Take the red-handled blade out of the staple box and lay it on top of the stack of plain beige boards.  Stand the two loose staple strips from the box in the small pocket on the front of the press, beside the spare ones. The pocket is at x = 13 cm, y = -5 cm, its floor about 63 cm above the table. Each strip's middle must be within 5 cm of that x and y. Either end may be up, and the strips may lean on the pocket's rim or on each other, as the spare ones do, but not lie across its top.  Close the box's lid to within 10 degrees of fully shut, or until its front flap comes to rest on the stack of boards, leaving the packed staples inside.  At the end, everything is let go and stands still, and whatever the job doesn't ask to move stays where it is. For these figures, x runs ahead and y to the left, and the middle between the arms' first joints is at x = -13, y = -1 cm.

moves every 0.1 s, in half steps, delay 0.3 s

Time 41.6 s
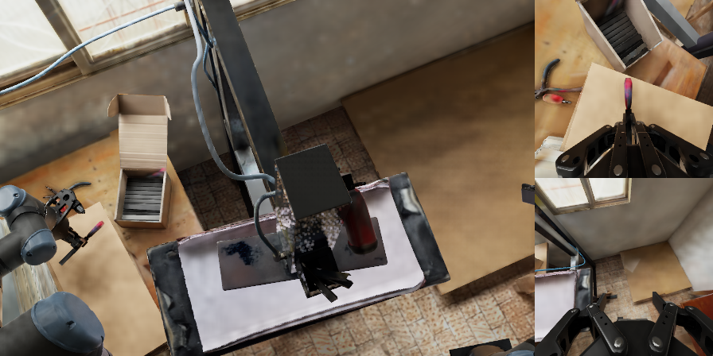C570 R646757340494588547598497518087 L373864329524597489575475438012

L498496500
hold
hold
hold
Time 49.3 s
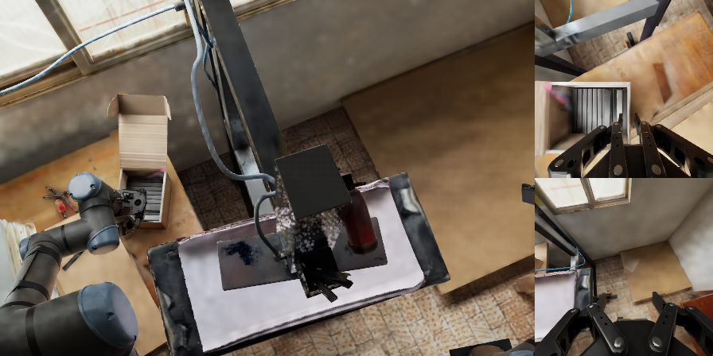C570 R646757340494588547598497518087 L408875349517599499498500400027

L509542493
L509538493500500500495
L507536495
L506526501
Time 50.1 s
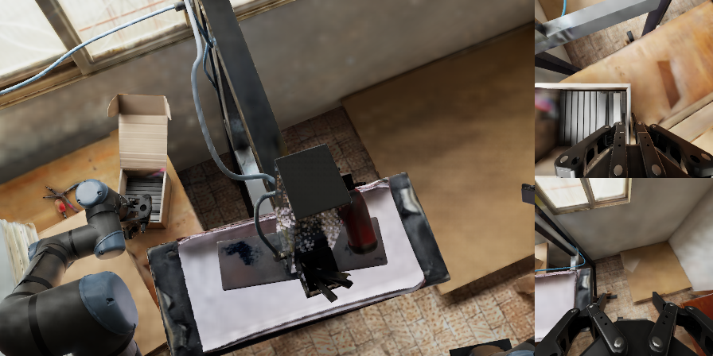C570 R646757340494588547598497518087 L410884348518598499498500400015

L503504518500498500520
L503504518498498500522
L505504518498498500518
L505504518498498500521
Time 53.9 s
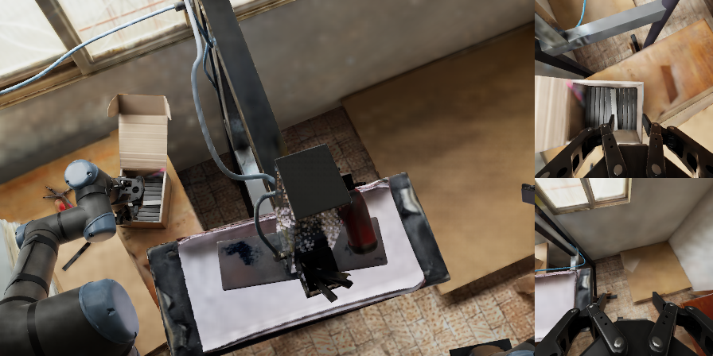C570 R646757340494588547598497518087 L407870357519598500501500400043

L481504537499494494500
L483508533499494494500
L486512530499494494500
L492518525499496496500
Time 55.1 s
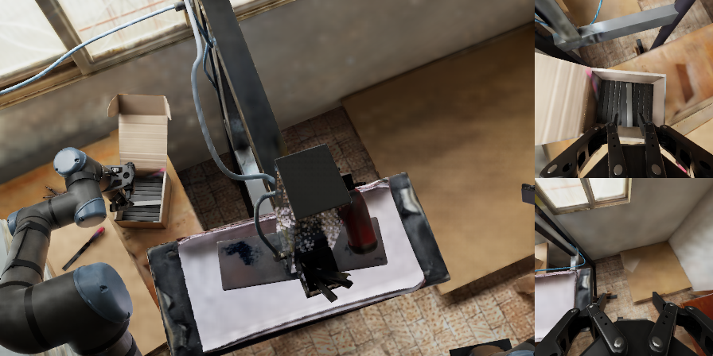C570 R646757340494588547598497518087 L403875367524597501507499400041

L516550498
L514544498
L514540498
L512534498
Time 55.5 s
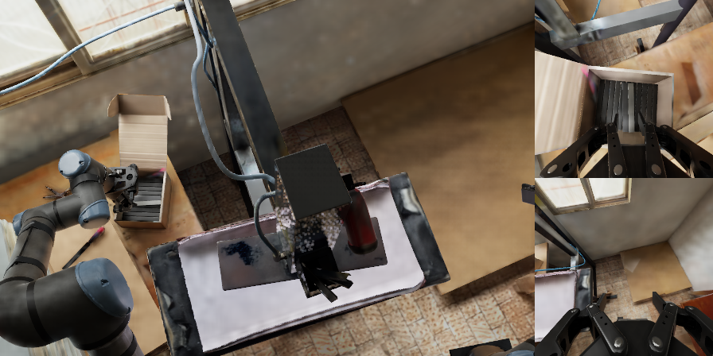C570 R646757340494588547598497518087 L404880367524597501507499400041

L510530499
L510524497
L508518497
L506512497500500498460
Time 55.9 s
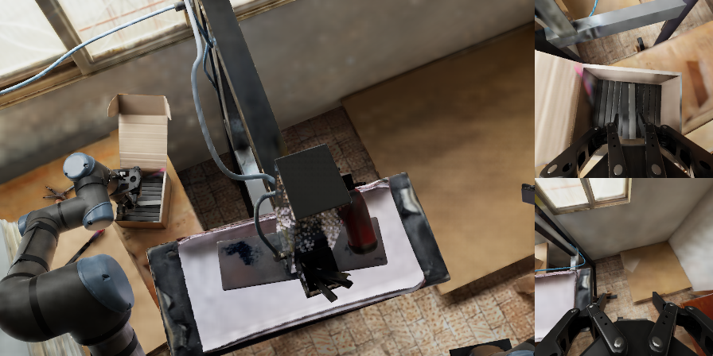C570 R646757340494588547598497518087 L405884367524597501507499400041

L506508497500500498460
L504506497500500498460
L504506497
L502504498500500500468
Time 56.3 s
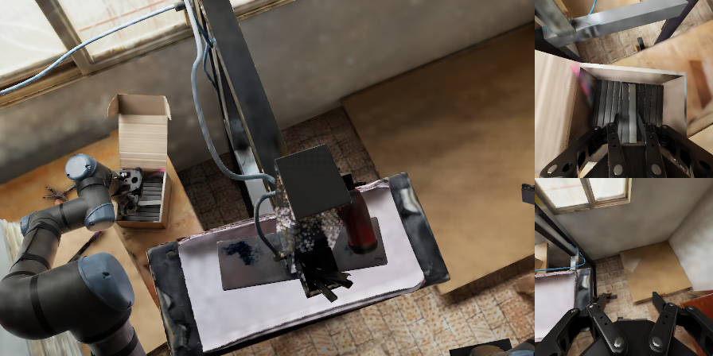C570 R646757340494588547598497518087 L405885367524597501507499400041

L502504498500500500475
L500504498500500500475
L499502496500500500475
L499502496
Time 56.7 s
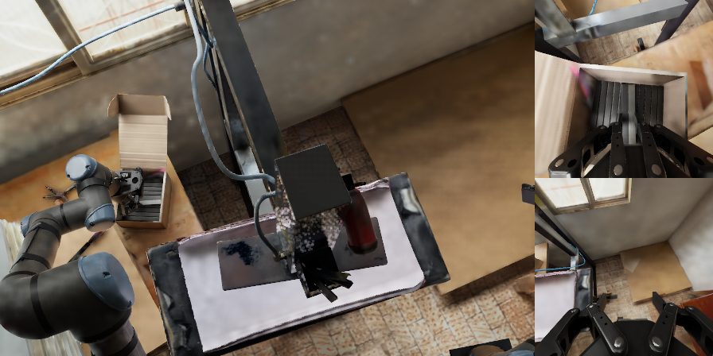C570 R646757340494588547598497518087 L406886367525597501507500400026

L499502496
L499502496
L499502496
L499492496
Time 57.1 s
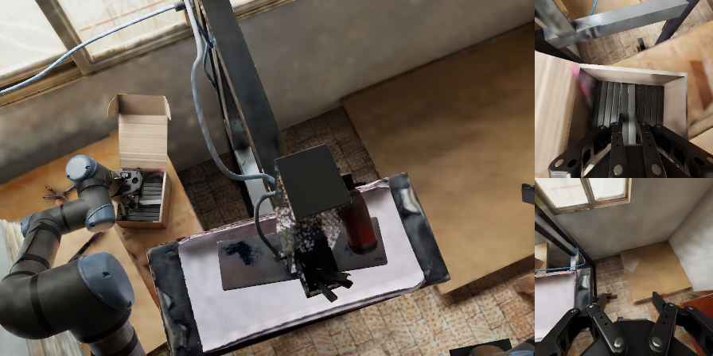C570 R646757340494588547598497518087 L406886367525597502507500400026

L499482496
L499472496
L500464498
L498456502
L498454502
L498452502
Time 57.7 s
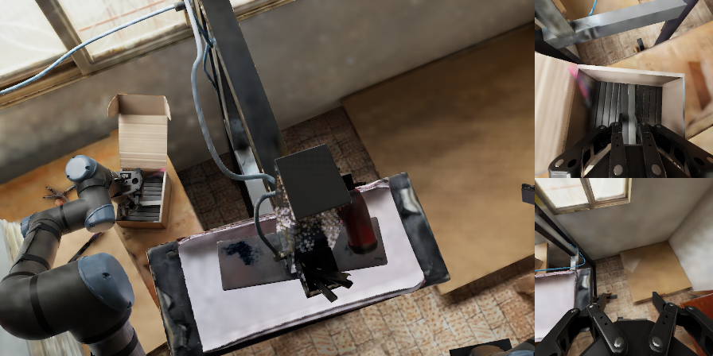C570 R646757340494588547598497518087 L406884367525597501507499400026

L498452502
L497450505
L497450505
L497450505
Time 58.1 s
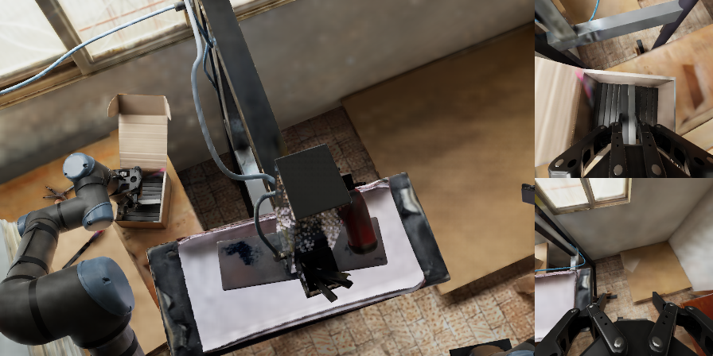C570 R646757340494588547598497518087 L406879366525597501507499400026

L497450505
L497450505
L497450505
L498460502
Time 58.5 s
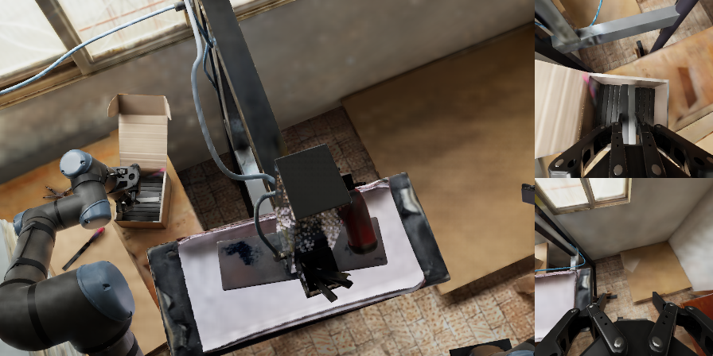C570 R646757340494588547598497518087 L406875366525597501507499400026

L498470502
L498480502
L496486503
L497490505
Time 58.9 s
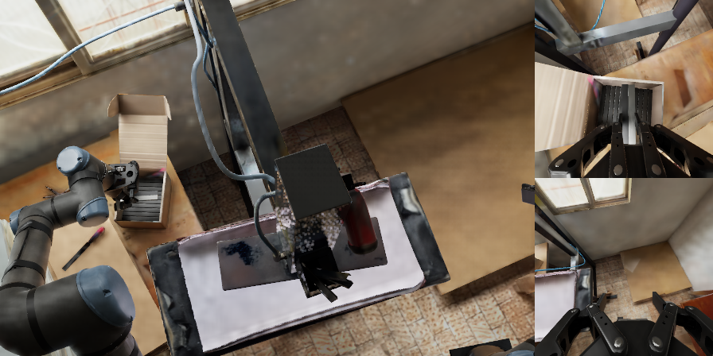C570 R646757340494588547598497518087 L406870366525597501507499400026

L497492505
L498494502
hold
hold
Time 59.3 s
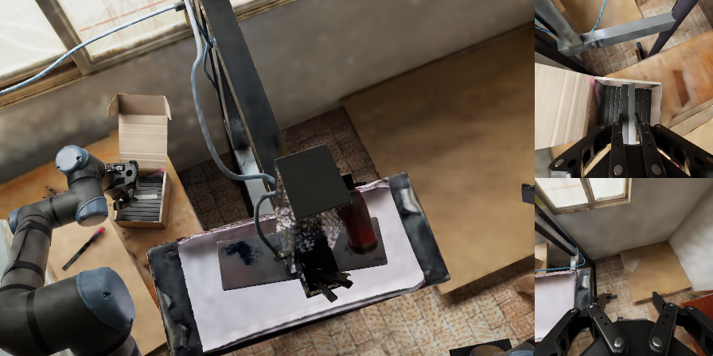C570 R646757340494588547598497518087 L406869367525597501507500400026

hold
hold
hold
L506492501500504502490
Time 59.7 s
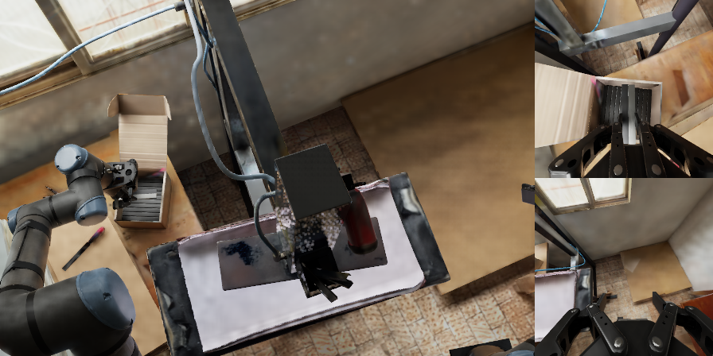C570 R646757340494588547598497518087 L406868367524597501506500400026

L521464503505512507490
L543420504510524515490
L571364504520538523490
L603306497527554534490
L633252485535568543490
L611294484529556536490
L630258463534564541490
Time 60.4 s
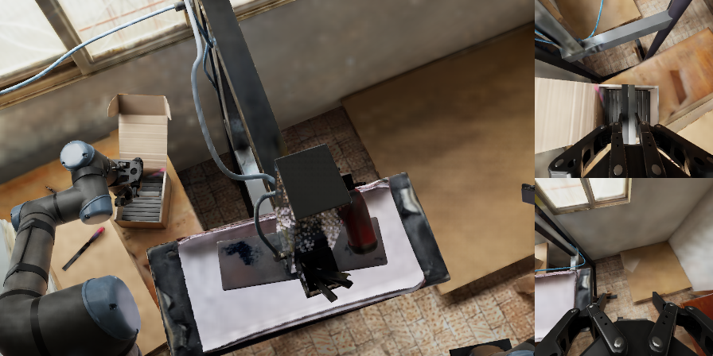C570 R646757340494588547598497518087 L412857368518598504495505400026

L596320468525546531490
L621272442532558538490
L592326450524544529490
L617270418534558540490
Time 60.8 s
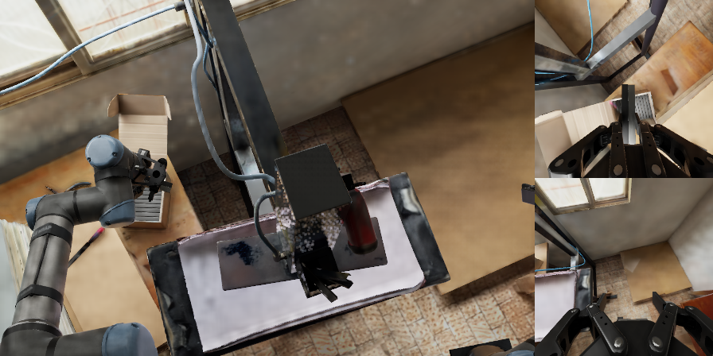C570 R646757340494588547598497518087 L426829365504599515468516407026

L589322430527544530490
L612266393536556541490
L586320411529542532490
L602268368538554541490
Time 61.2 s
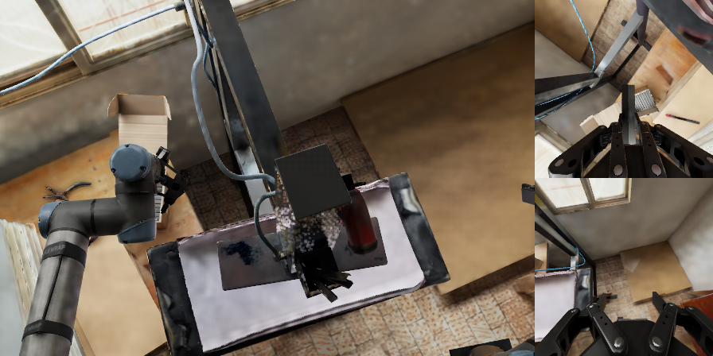C570 R646757340494588547598497518087 L440802357493595530444521420026

L575322392529542530490
L585276346538552539490
L563330376529538530490
L564290329538546537490
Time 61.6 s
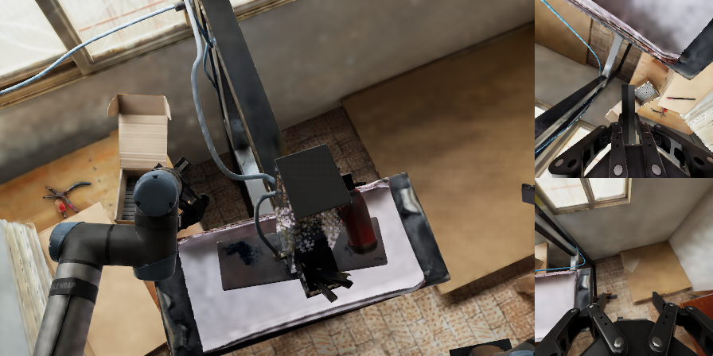C570 R646757340494588547598497518087 L452776344487588545426521436026

L545342364528534528490
L541308320537542535490
L526356359528532526490
L516330320537536531490
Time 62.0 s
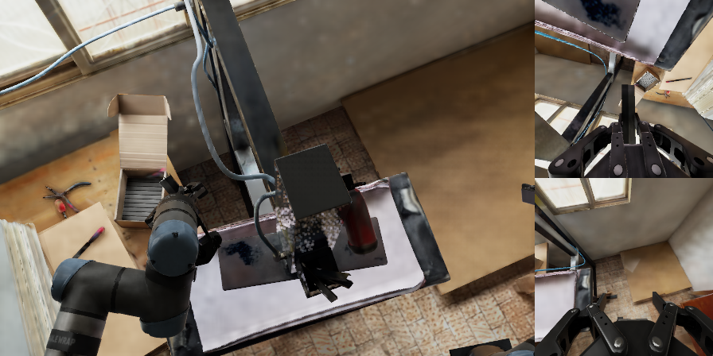C570 R646757340494588547598497518087 L459755329485580558415519451026

L502320290541538532490
L497356327534530527490
L481354311536530527490
L467368313536528525490
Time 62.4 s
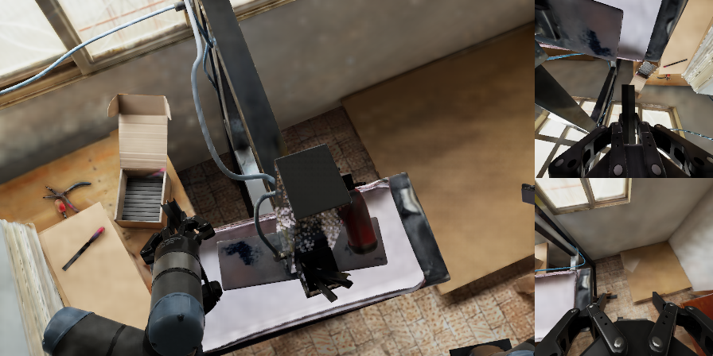C570 R646757340494588547598497518087 L462732306485567573406512469026

L455378317534526525490
L452396335531522522490
L458424375525518517490
L470452417516512510490
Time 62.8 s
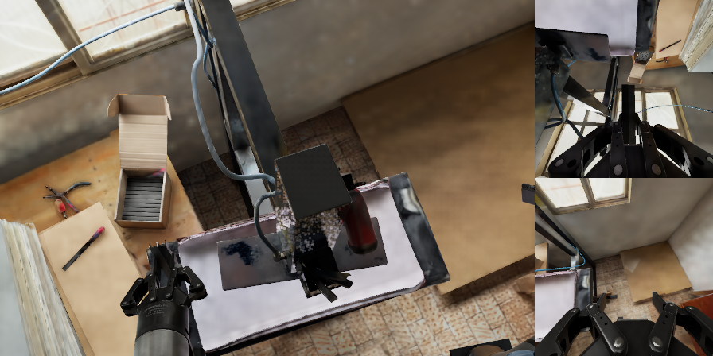C570 R646757340494588547598497518087 L459715283488553584402506482026

L481474452509506507490
L491488477
L496496488
L499500496
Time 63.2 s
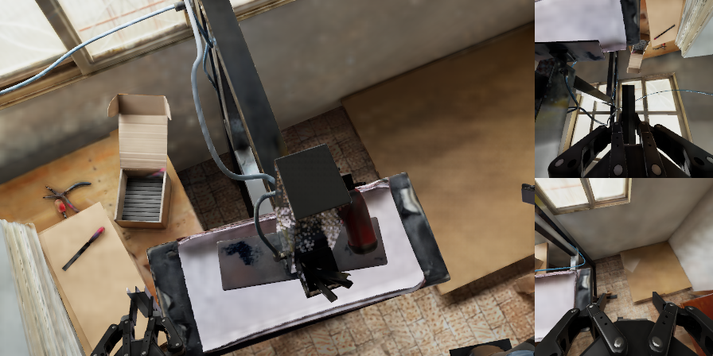C570 R646757340494588547598497518087 L455708271490546588401502488026

hold
hold
hold
hold
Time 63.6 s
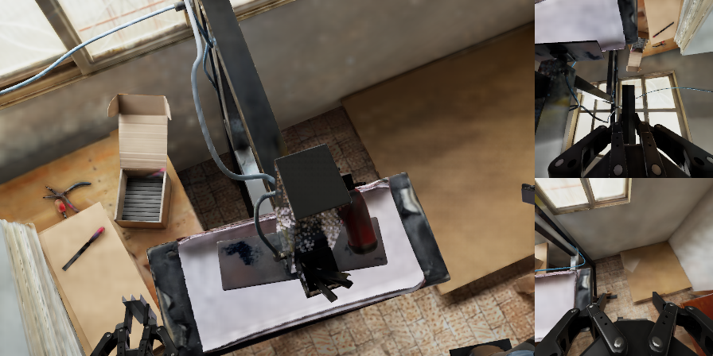C570 R646757340494588547598497518087 L455707270490545589401501488026

hold
L513494508500502500490
L547476532504508501490
L601452558510516503490
L668428583518526501490
L734418595525534502490
L701434576520528501490
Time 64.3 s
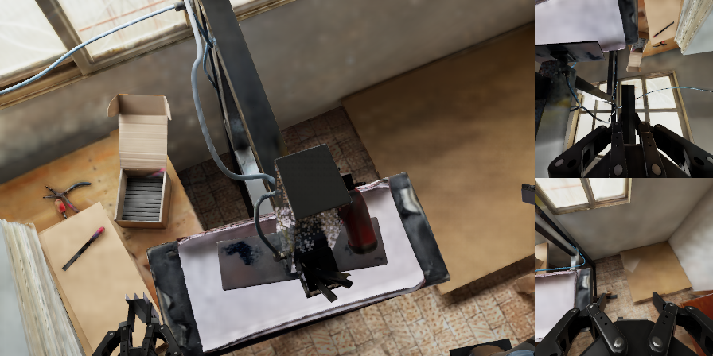C570 R646757340494588547598497518087 L460705274492544590400500491026

L742444566524530501490
L768460548524532499490
L719472531520526497490
L733486515520526497490
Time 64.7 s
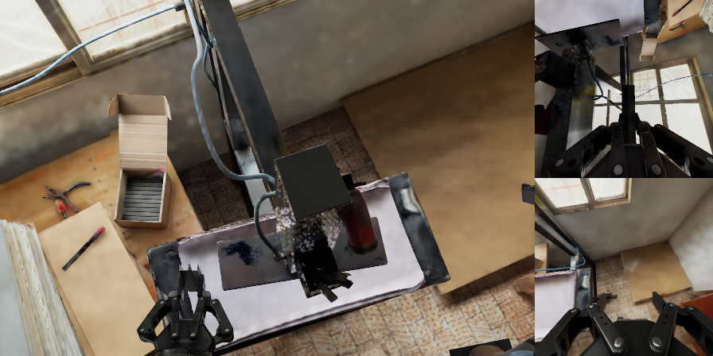C570 R646757340494588547598497518087 L486697284504536593400500504026

L718496499518524495490
L685502491514520496490
L632502489510514497490
L581502490506508499490
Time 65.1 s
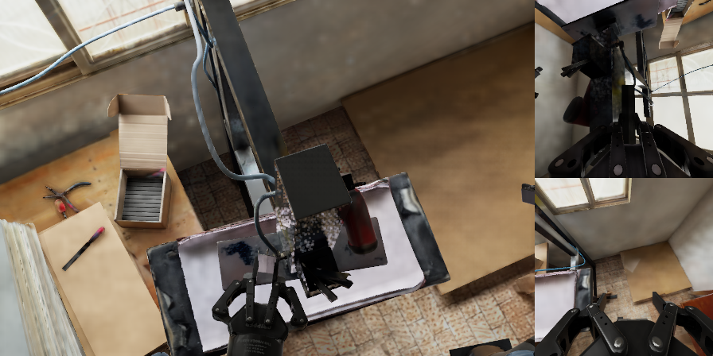C570 R646757340494588547598497518087 L514695287515528595401500515026

L544498494
L520498497
L508496499
L504496499
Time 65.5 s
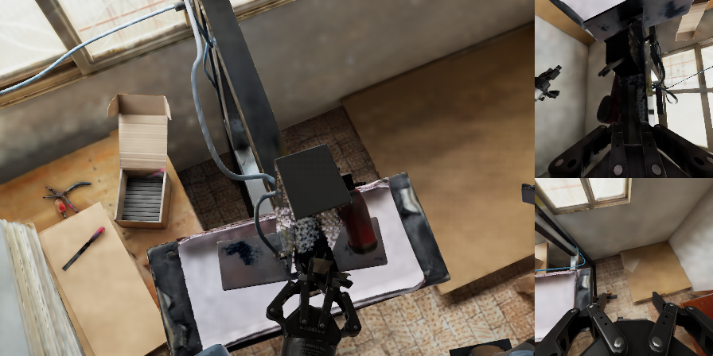C570 R646757340494588547598497518087 L527696286519525595402500520026

L500496500
hold
hold
hold
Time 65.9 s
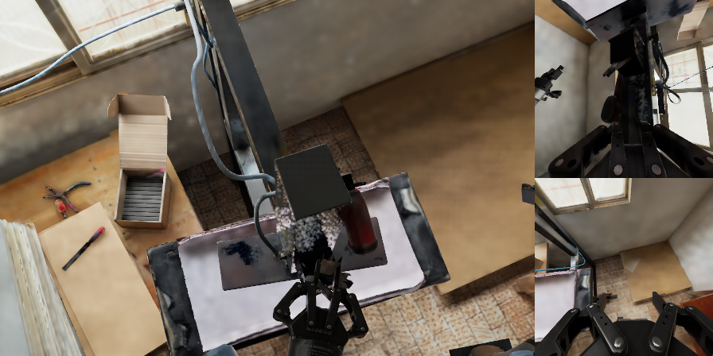C570 R646757340494588547598497518087 L527696286519525595402499520026

hold
L499510504
L499518510
L500528514
L501536518
L501542520
L501544520
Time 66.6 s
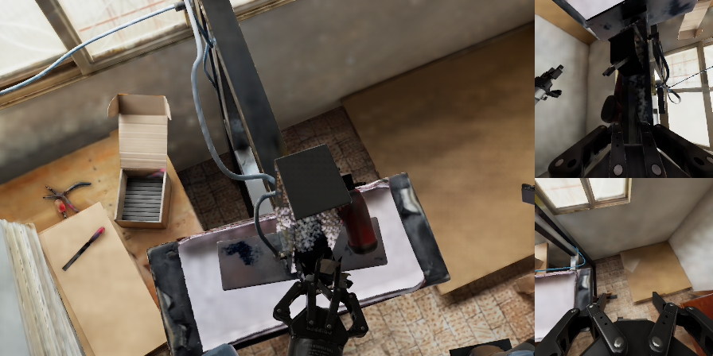C570 R646757340494588547598497518087 L527696286519524595402500520026

L503546520
L503546518
L502548516
L504548514
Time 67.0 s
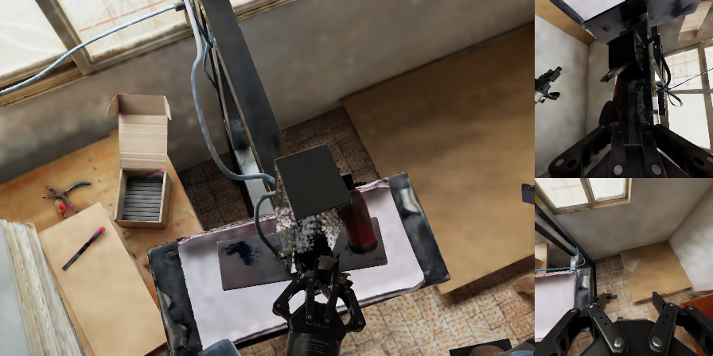C570 R646757340494588547598497518087 L527701289519524595402500520026

L503548510
L503548510
L503546508
L501544506
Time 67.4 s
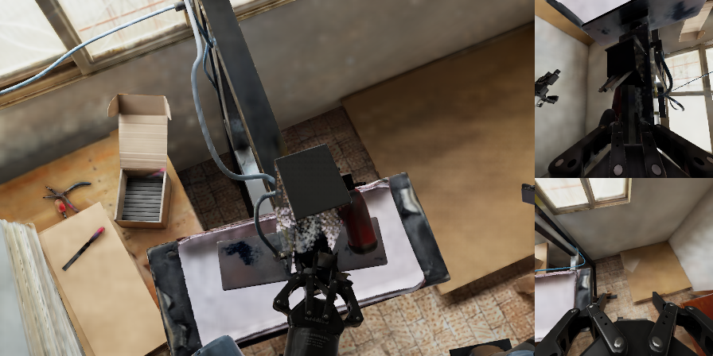C570 R646757340494588547598497518087 L528706290519524595402500520026

L501540504
L501538504
L500530502
L500522502
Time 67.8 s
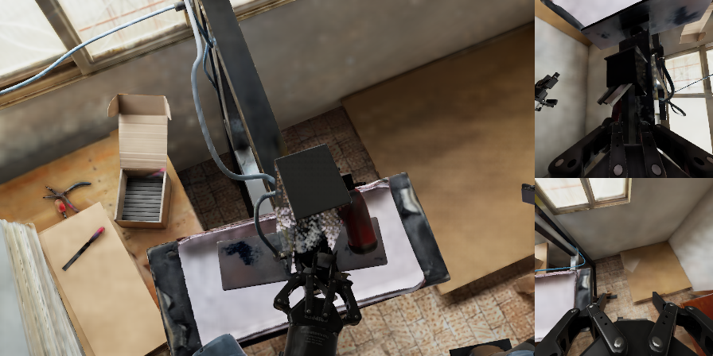C570 R646757340494588547598497518087 L528710291519524595402500520026

L502514502500500500514
L502510502500500500511
L502508500500500500511
L500506500500500500511
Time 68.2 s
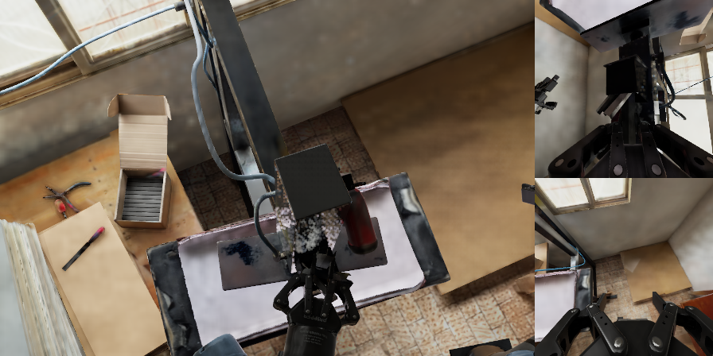C570 R646757340494588547598497518087 L528713291519524595402500520026

L500504500500500500510
hold
hold
hold
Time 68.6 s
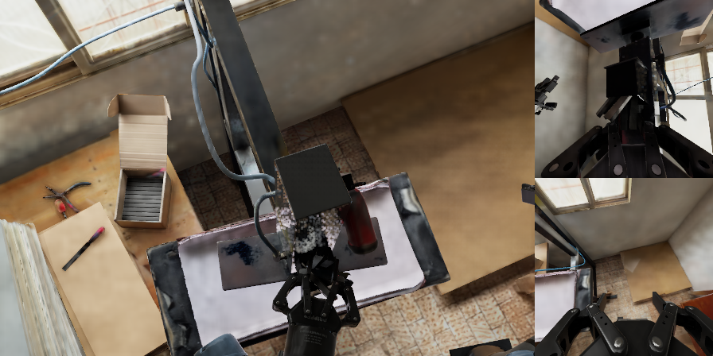C570 R646757340494588547598497518087 L528714291519524595402500520037

hold
hold
hold
hold
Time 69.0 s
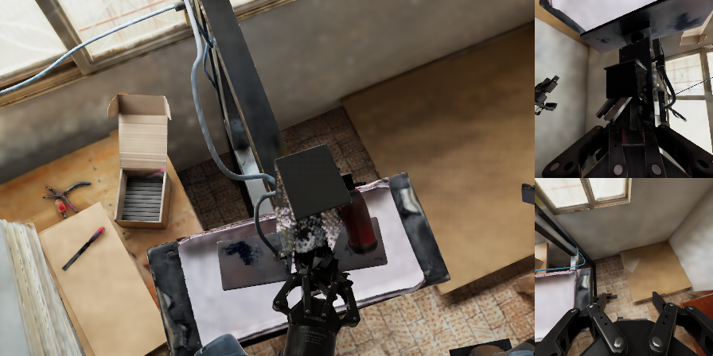C570 R646757340494588547598497518087 L528714291519524595402500520036

hold
L499496492
L498492484
L495492482
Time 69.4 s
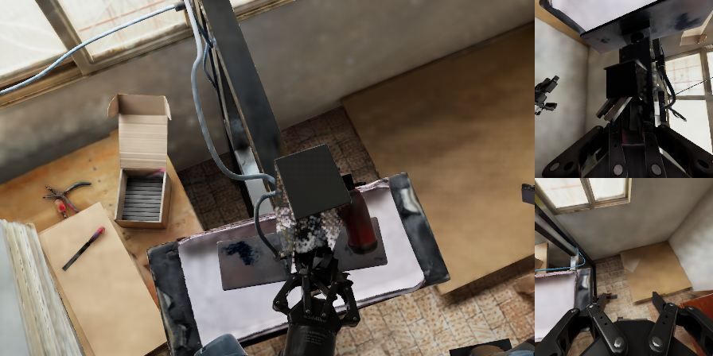C570 R646757340494588547598497518087 L528714291519524595402500520036

L495486479
L494484475
L494480475
L494474473
L494470475
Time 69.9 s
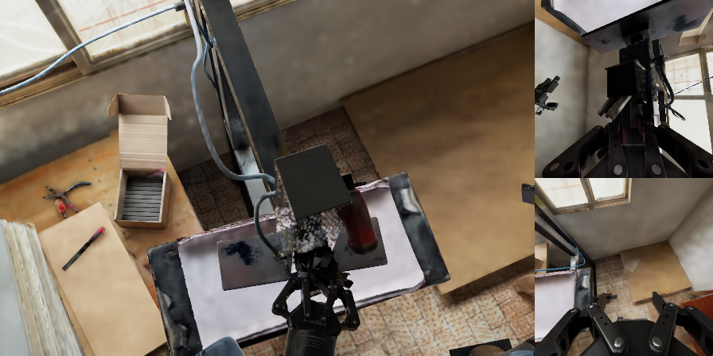C570 R646757340494588547598497518087 L527714289519524595402500520036

L494468475
L495468477
L495466477
L495474482
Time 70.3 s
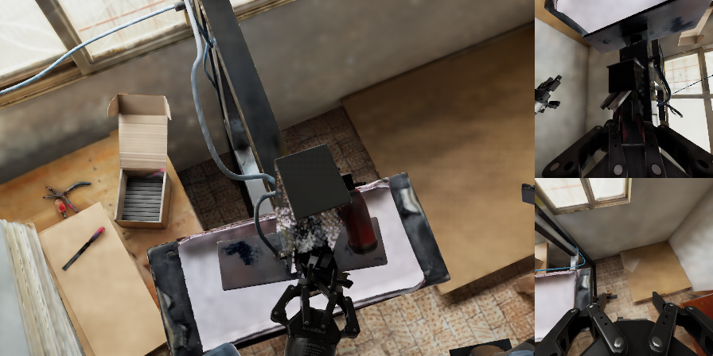C570 R646757340494588547598497518087 L527710286519524595402500520036

L496482486
L497488492
L497492494
L497494496
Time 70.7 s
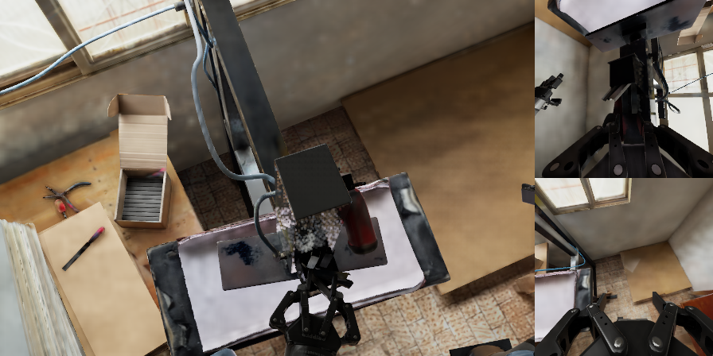C570 R646757340494588547598497518087 L526707284519524595402500520036

L500496498
hold
hold
hold
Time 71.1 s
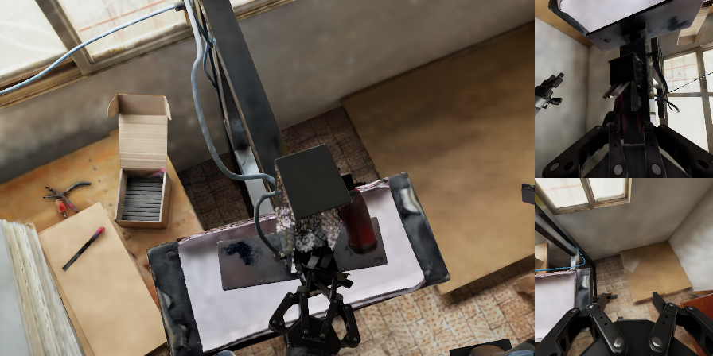C570 R646757340494588547598497518087 L526707283519524595402500520036

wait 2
L482500503497498496500
L432496508490492489500
L364496510480484477500
L294506500471476464500
L240524477463466451500
L286526474468472458500
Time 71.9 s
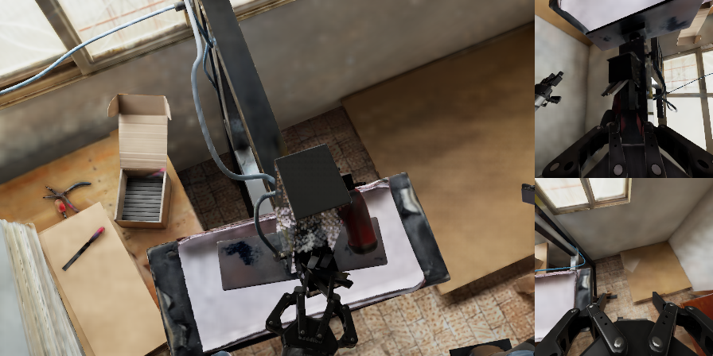C570 R646757340494588547598497518087 L519706284518526595402505517036

L278548447465466453500
L289566428465464451500
L304578415467462450500
L343574422472466458500
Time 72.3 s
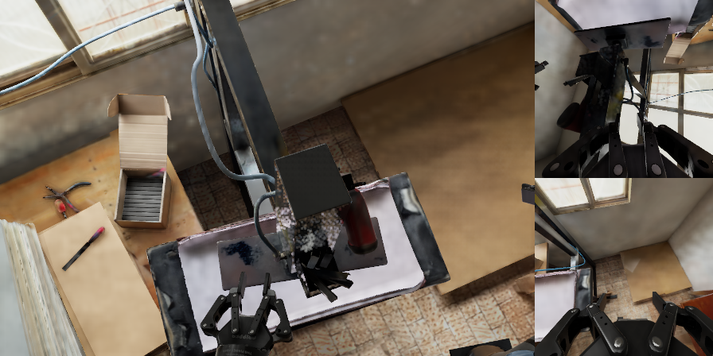C570 R646757340494588547598497518087 L494707282513536593403523504036

L394556441480476471500
L440538462487486482500
L469522480493492491500
L486514490497496496500
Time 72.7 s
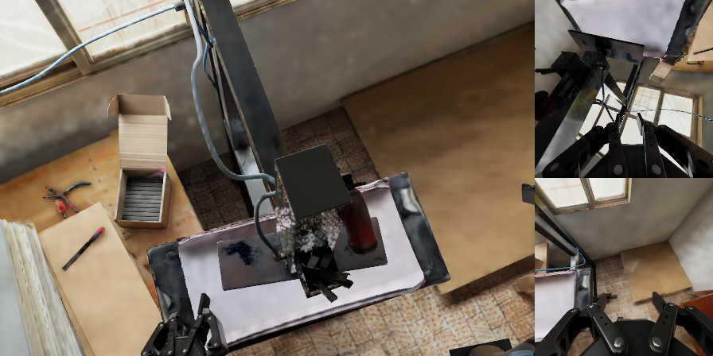C570 R646757340494588547598497518087 L471715272507546589410541485036

L493508497
L498506498
L498504500
hold
